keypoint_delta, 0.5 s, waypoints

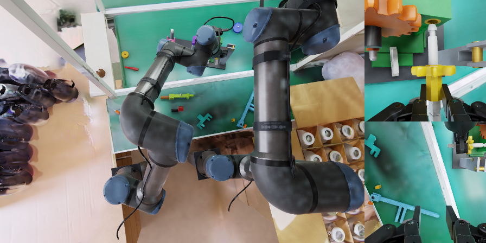R 366 615 392, -1 100 0, 13 0 99, 33. L 272 873 503, 42 89 20, 91 -40 -13, 20. Camera 994, 8 99 15, 100 -8 0

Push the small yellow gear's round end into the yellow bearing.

R501499500499500496500500505 L503500504480508502516492498
